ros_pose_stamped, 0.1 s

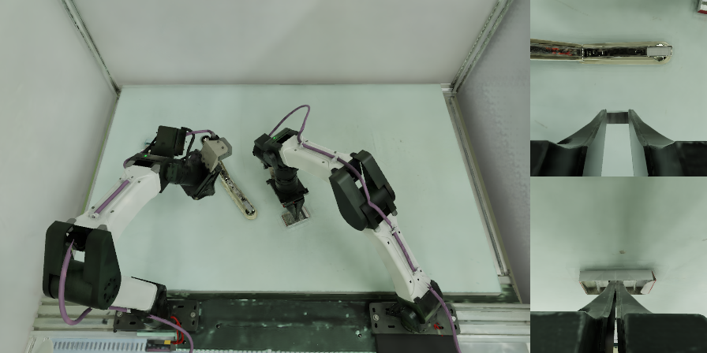R 277 -31 14, -14 -8 -99, 43 -90 1, 1. L 301 191 121, 37 -51 -77, -80 -60 2, 23. Camera -180 13 973, 51 3 -86, 2 -100 -3
right_pose: {position: {x: 0.2768, y: -0.0313, z: 0.0138}, orientation: {x: 0.972, y: 0.220, z: -0.079, w: 0.025}}
right_gripper: {position: 0.0010}
left_pose: {position: {x: 0.3007, y: 0.1910, z: 0.1213}, orientation: {x: 0.843, y: -0.421, z: 0.296, w: 0.157}}
left_gripper: {position: 0.0226}

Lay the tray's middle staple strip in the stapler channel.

right_pose: {position: {x: 0.2816, y: -0.0254, z: 0.0499}, orientation: {x: 0.974, y: 0.224, z: -0.036, w: 0.001}}
right_gripper: {position: 0.0060}
left_gripper: {position: 0.0193}
